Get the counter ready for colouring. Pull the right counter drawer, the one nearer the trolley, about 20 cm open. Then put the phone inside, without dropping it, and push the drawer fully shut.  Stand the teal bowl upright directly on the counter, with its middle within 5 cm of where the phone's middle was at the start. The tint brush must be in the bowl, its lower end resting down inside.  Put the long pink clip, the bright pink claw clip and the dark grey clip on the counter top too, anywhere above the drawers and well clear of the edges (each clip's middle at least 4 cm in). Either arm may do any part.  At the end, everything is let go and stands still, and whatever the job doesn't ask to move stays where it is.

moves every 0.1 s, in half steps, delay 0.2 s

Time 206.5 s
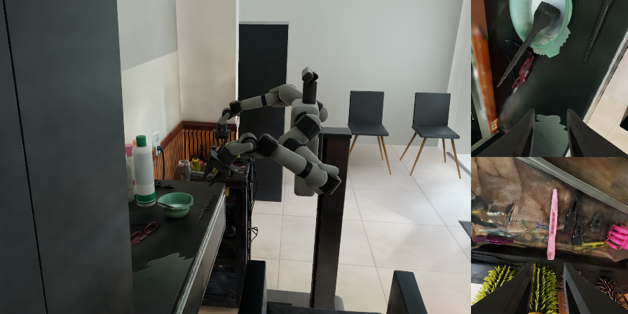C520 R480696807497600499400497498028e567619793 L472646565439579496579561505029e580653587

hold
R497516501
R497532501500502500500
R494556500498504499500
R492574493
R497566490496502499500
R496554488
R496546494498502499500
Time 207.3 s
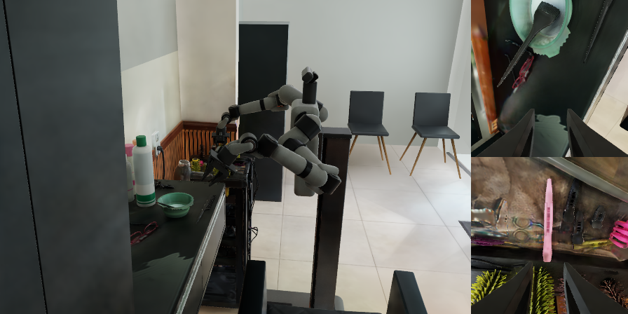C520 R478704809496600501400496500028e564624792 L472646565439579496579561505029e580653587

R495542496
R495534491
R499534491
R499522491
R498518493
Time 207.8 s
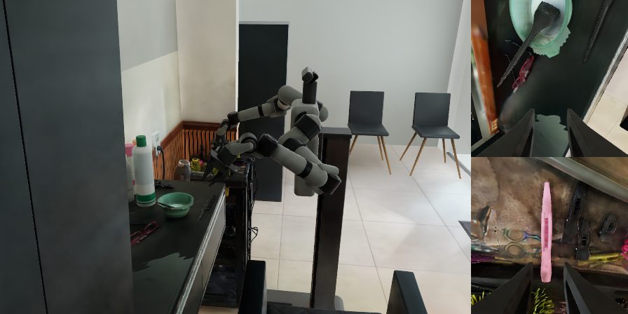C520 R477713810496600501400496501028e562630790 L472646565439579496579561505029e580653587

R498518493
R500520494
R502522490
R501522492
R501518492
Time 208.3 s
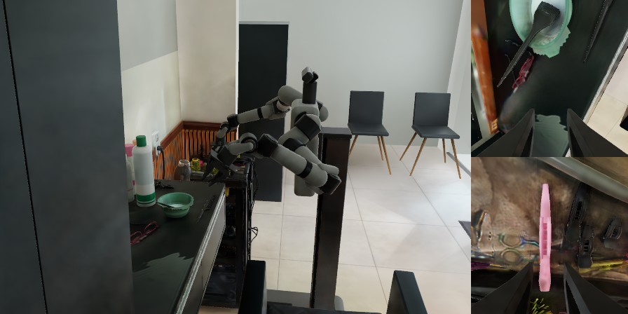C520 R476717810496600501400496501028e561633789 L472646565439579496579561505029e580653587

R501514492
R500508494
R500506494
R500506494
R500506494
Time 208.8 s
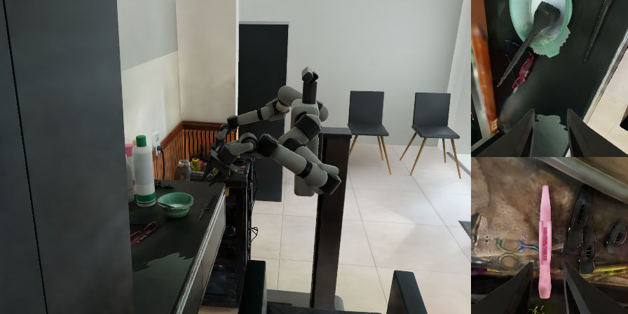C520 R476719809496600501400496501028e560634789 L472646565439579496579561505029e580653587

R502506494
R503504497
hold
hold
hold
R504512501500502500500
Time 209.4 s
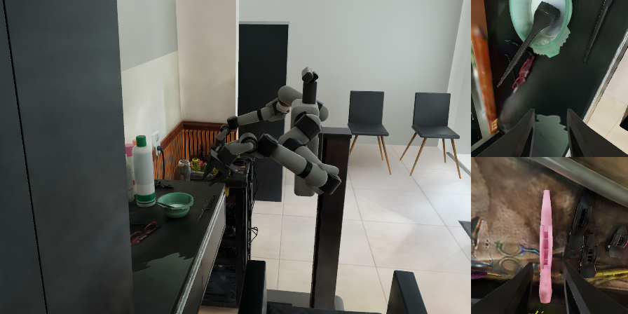C520 R477719809496600500400496501028e560634788 L472646565439579496579561505029e580653587

R506522502
R506520500
R503520499
R498516499
R497516497
R497512497
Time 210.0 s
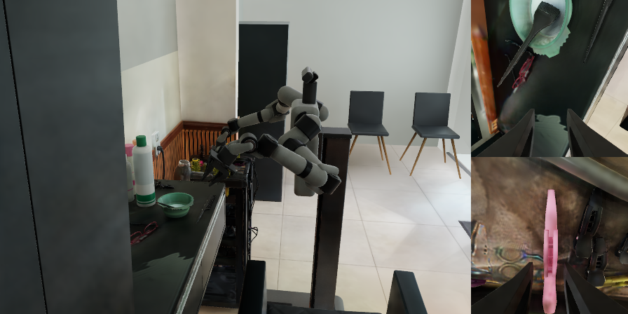C520 R478723809496600500400496502028e560636788 L472646565439579496579561505029e580653587

R499512497
R498512499
R498510499
R499510497
R499510497
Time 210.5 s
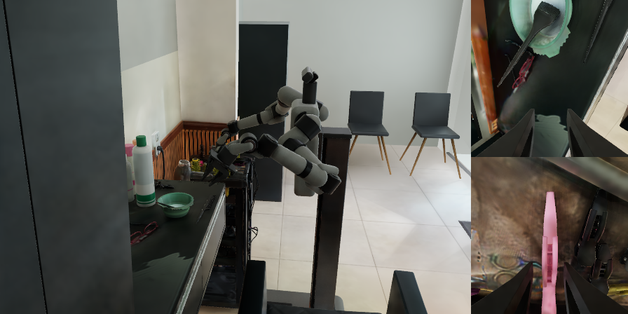C520 R477726809496600500400496502028e559638787 L472646565439579496579561505029e580653587

R498508499
R499504497
R499500497499500502495
R498500499499500502495
R500502500500500500491
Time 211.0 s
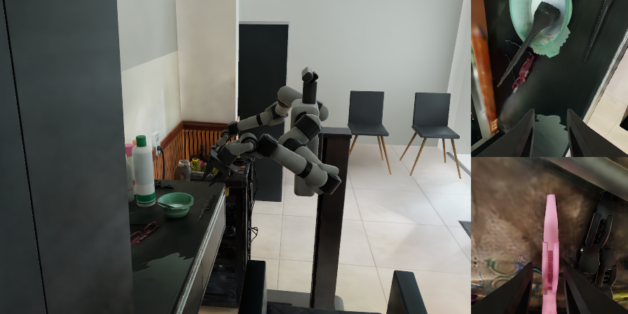C520 R477728809496600500400496502027e558639786 L472646565439579496579561505029e580653587

R500500500500500500491
R498498499500500500491
R499498502500500500493
R499498502500500500494
R500498500500500500495
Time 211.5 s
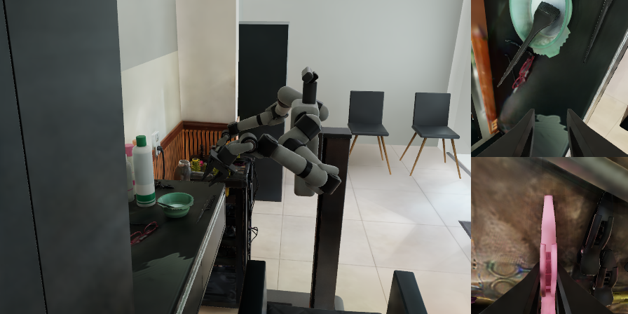C520 R477728809496600500400496502013e558639786 L472646565439579496579561505029e580653587

R500500500500500500495
R500500500500500500506
hold
hold
hold
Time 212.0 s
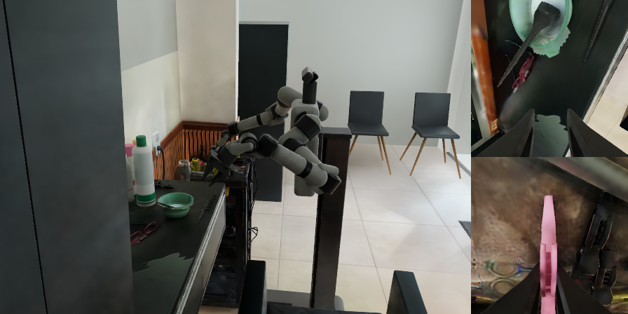C520 R477728809496600500400496502012e559639787 L472646565439579496579561505029e580653587

hold
R502482501
R502464501
R502442501
R506430511
R503416503
R505412498
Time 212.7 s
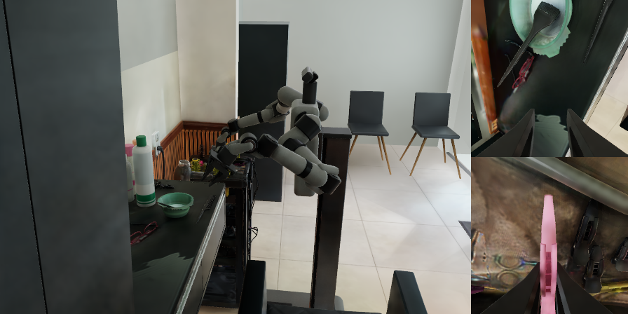C520 R477721807495600498400495501012e561635788 L472646565439579496579561505029e580653587

R508404490
R511398489
R510398487
R508402486
R509426488
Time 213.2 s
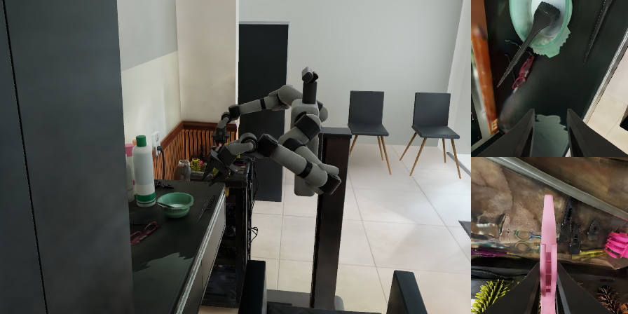C520 R477698804495600499400495501012e566621792 L472646565439579496579561505029e580653587

R507446492
R507476498
R507494498
R507502498
R506502500
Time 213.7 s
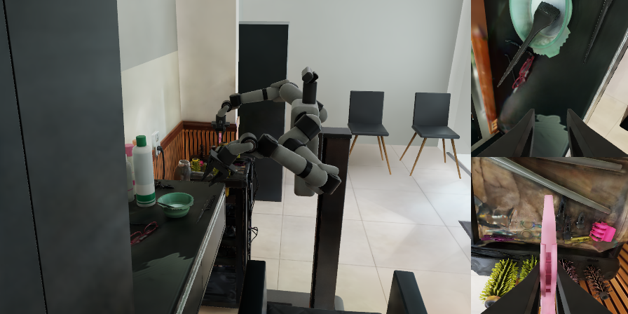C520 R478684802494600500400494501012e569612793 L472646565439579496579561505029e580653587

R506502500
R506502500
R506502500
hold
hold
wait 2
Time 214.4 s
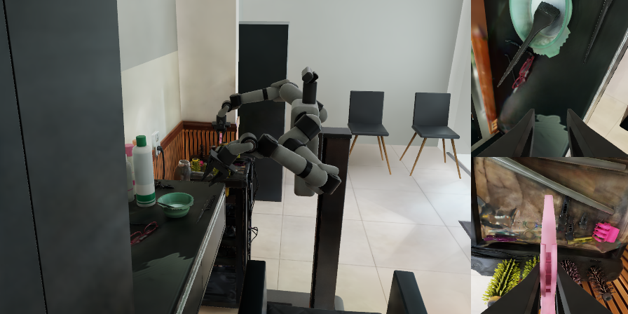C520 R479684802495600500400495501012e569611793 L472646565439579496579561505029e580653587

R497502497e498502499
R487504484497498501500e490508498
R472510468494496504500e480518496
R452512447489494506500e469528492
R440518429486492508500e457536490
R428518409484488507500e446538483
R417516388484484509500e435540474
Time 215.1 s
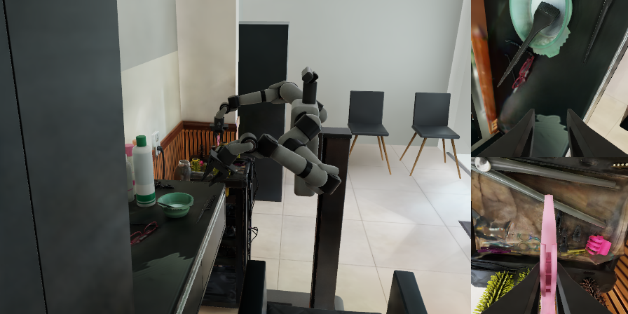C520 R474686795494600494400494499012e566614792 L472646565439579496579561505029e580653587

R411510366484480509500e427538467
R408504346483476511500e420536458
R407496326483472511500e413530447
R412488309486470509500e408522434
R419478290487466510500e406514422
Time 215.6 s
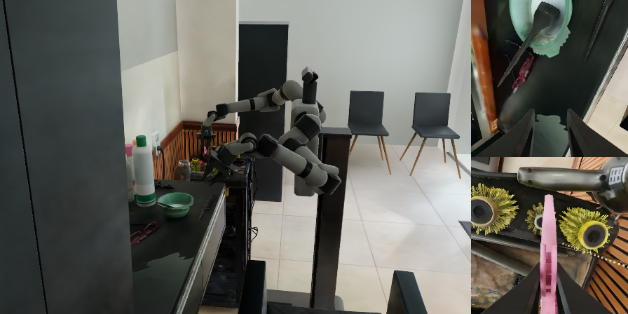C520 R456691766492597479401489487012e550623784 L472646565439579496579561505029e580653587

R431468277489464511500e408504410
R444462272494462510500e411494398
R458456267497460512500e418484391
R476450265499458513500e428476383
R494448270503458514500e440470380
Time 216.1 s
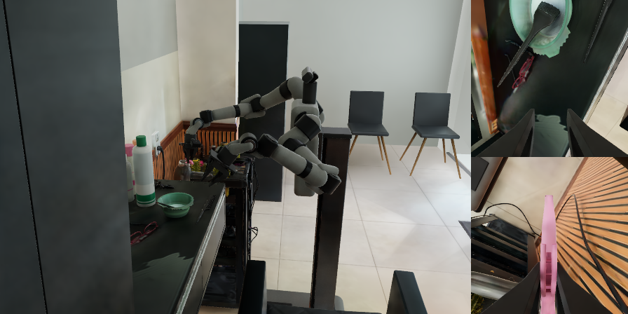C520 R442687716495595469409483462012e529625764 L472646565439579496579561505029e580653587

R509448280505458515500e453464378
R523450294507460516500e466462379
R534452309509462516500e477460384
R542458327509464516500e489462391
R547462347509468516500e496464400
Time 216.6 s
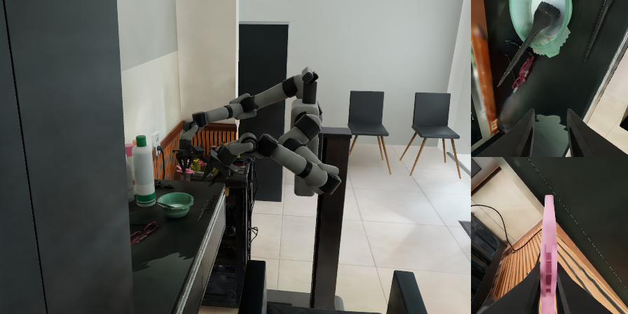C520 R444677665497596473428479433012e516618737 L472646565439579496579561505029e580653587

R547468370509472514500e505468412
R543474390509476514500e509472422
R535480415508480514500e510478437
R529486438505486510500e509484454
R513490462502492507500e507490472
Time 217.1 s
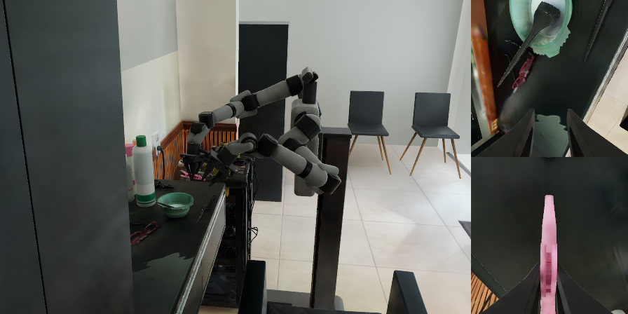C520 R455670634493598480448479417012e516610715 L472646565439579496579561505029e580653587

R503494482e504496484
R499496491
R498496495
R498498495
R498498495
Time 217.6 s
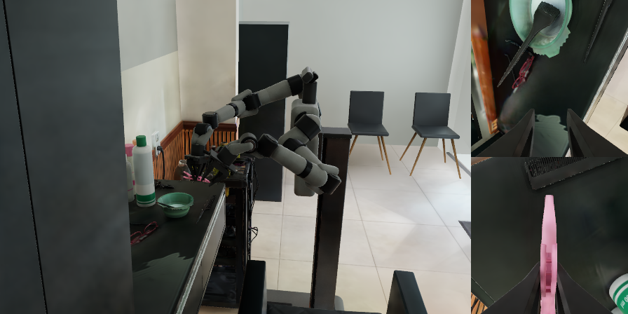C520 R458669628491598481453479414012e517608710 L472646565439579496579561505029e580653587

R498498495
R498498495
R500498496
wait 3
R491520494
R483538493
R490530492
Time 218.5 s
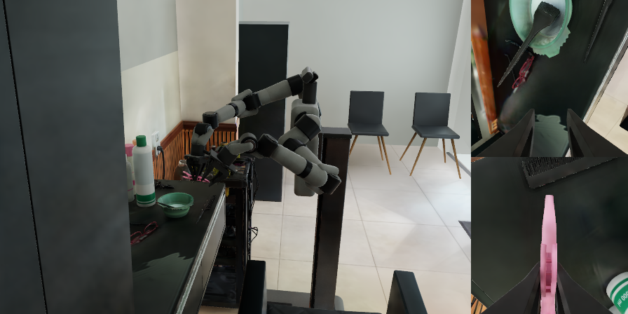C520 R458669627490598481454479414012e517608710 L472646565439579496579561505029e580653587

R497526492
R495526490
R497528492
R498522495
R500516496
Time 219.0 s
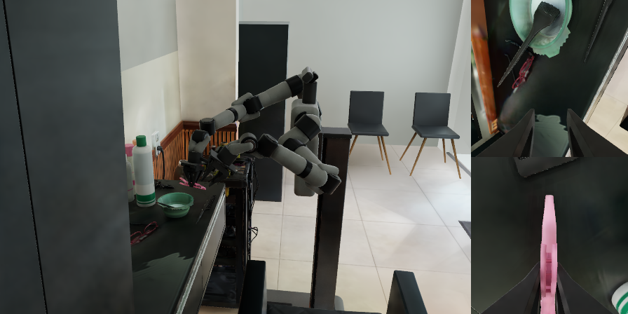C520 R454676626489598482454479414012e518611704 L472646565439579496579561505029e580653587

R501516496
R503518497
R503516499
R503514499e497520503
R501516498e497522503
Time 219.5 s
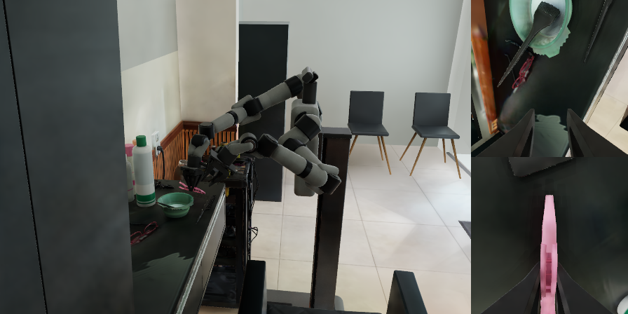C520 R454680626489598481454479414012e518613702 L472646565439579496579561505029e580653587

R503514499
R504508501
R504502500
R504502501
R504502501
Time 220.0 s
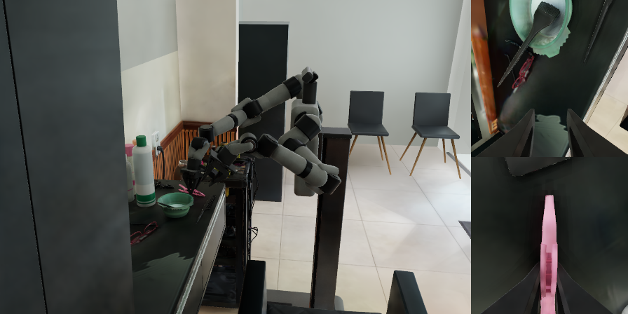C520 R454683626489598481454478414012e518615703 L472646565439579496579561505029e580653587

R503502503
hold
hold
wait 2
R501500498501500498517
R501500498500500500517
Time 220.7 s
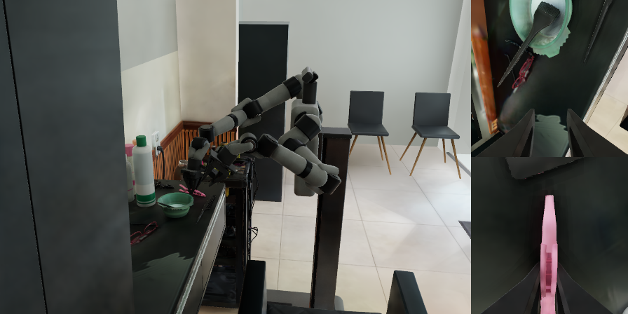C520 R454683625489598481454478414012e518616703 L472646565439579496579561505029e580653587

R500500500500500500511
hold
hold
hold
hold
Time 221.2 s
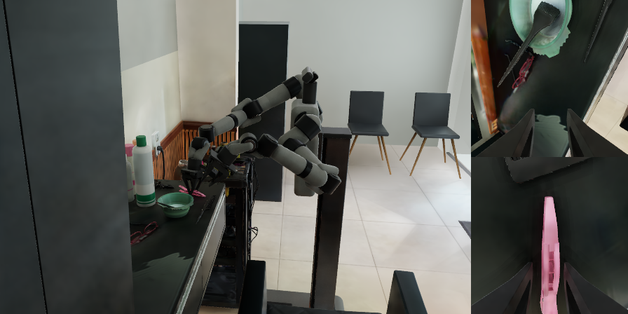C520 R454683625490598481454479414028e518615703 L472646565439579496579561505029e580653587

hold
R499484502
R499468502
R507438503
R508420512
R518418526
R525426535
R522446537
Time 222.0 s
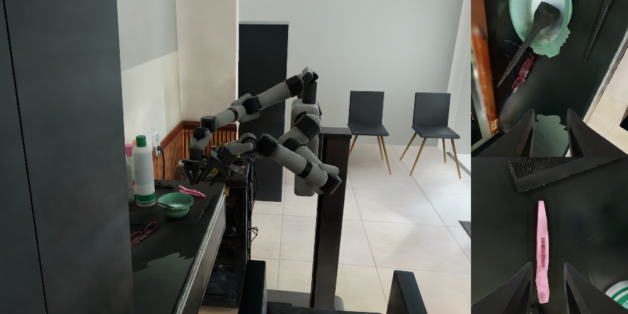C520 R458670624491597480455478414028e517611707 L472646565439579496579561505029e580653587

R513462533
R505482521
R500494511
R500500504
R500500504
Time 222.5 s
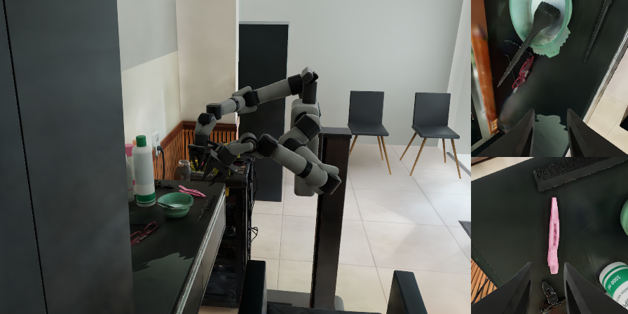C520 R462659629490598480455478414028e516606717 L472646565439579496579561505029e580653587

R500500504
hold
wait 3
R494504510500502500500e500502506
R475512537501508498500e498504521
R450526579501516498500e497508542
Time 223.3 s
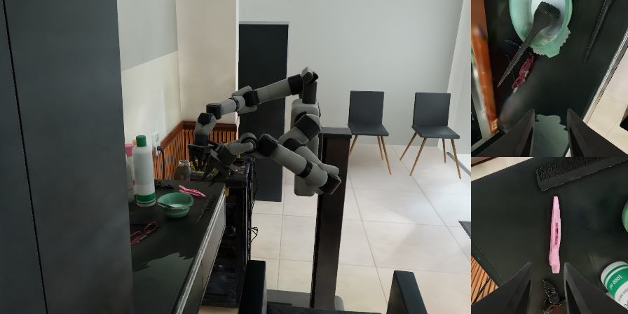C520 R462659630490598481454478414028e516606718 L472646565439579496579561505029e580653587

R427538626500524496500e498512566
R413552672500534496500e502518587
R412564708500540496500e510520601
R421570740502542494500e519520611
R439574766504544495500e530520615
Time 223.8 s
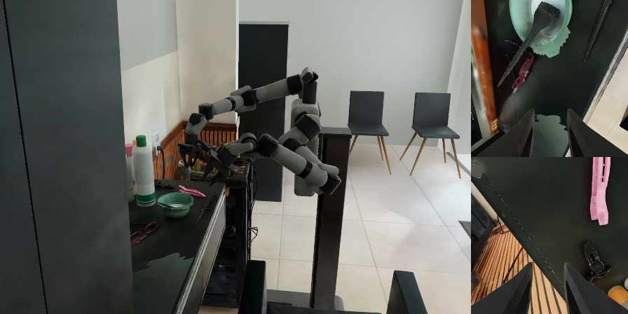C520 R447666657489598484439481423028e517608731 L472646565439579496579561505029e580653587

R461574785504548495500e542516617
R487570802507550494500e553512617
R518566806507548494500e564508611
R544558799508548497500e572502601
R568548787510546497500e576496590
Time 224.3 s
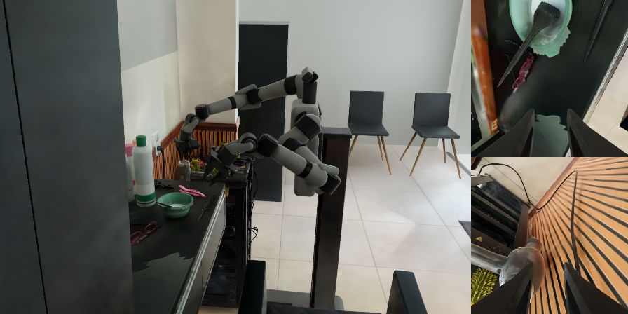C520 R437683724489599493413487452028e526611758 L472646565439579496579561505029e580653587

R584534763510542495500e577492577
R596526731510536495500e574492563
R597518697510532497500e568490550
R584506658509526499500e556488537
R566502612506518500500e542490525
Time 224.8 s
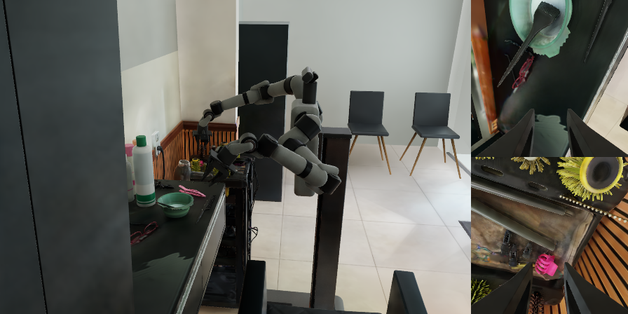C520 R455692789492600506401493485028e543610778 L472646565439579496579561505029e580653587

R540502563502510501500e525494514
R515504521e509500506
R501504503
R495504496
R495504496
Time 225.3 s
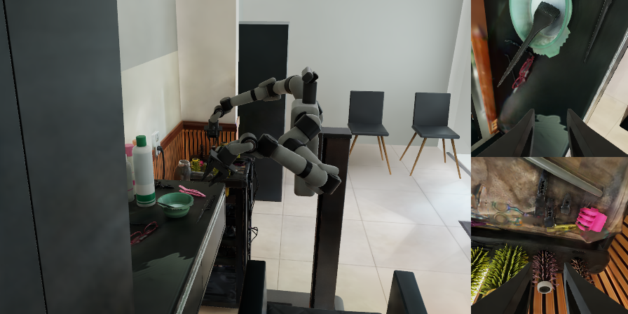C520 R467692809494599510400495496028e551607783 L472646565439579496579561505029e580653587

R496504494
R497504497
R497504497
hold
hold
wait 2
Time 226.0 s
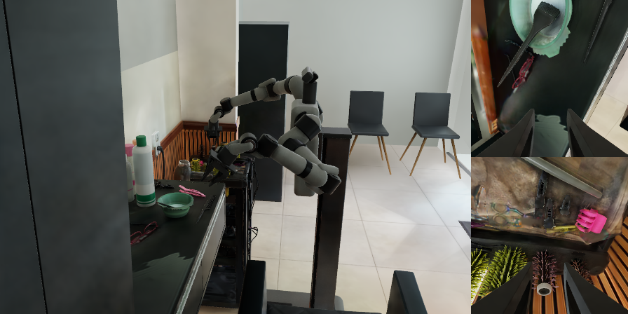C520 R467692809494599510400494496028e551608783 L472646565439579496579561505029e580653587

R499518502
R497538503
R497564501
R496578494
R497570492
R496562494
R493554495
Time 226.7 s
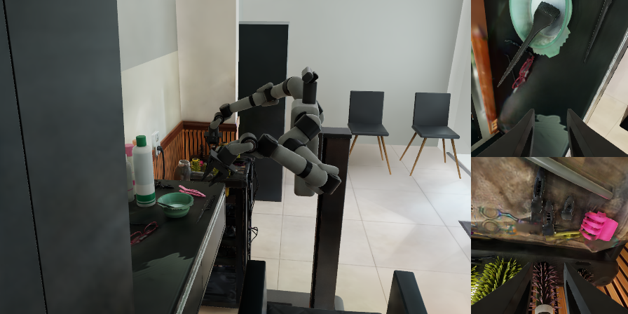C520 R466703811493599510400494498028e548614782 L472646565439579496579561505029e580653587

R495548496
R498542493
R496532494
R496518494
R496516494
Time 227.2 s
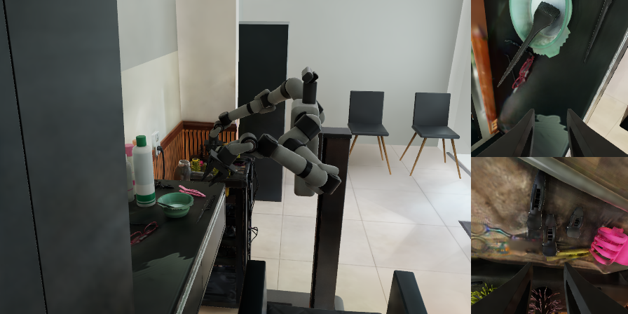C520 R466715812494599510400494498028e544622780 L472646565439579496579561505029e580653587

R497516497
R499518497
R498518495
R497516497
R497516497
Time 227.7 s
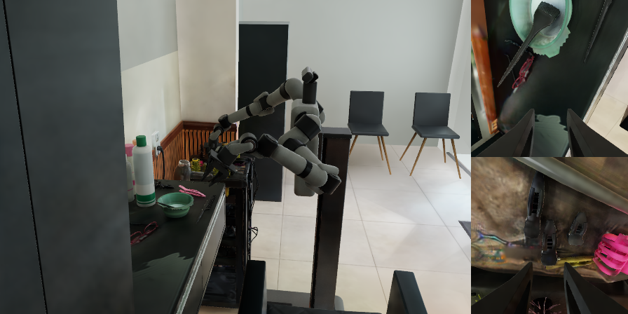C520 R466718812494599510400494498028e542625778 L472646565439579496579561505029e580653587

R498514495
R498510493
R498504495
R497500497
hold
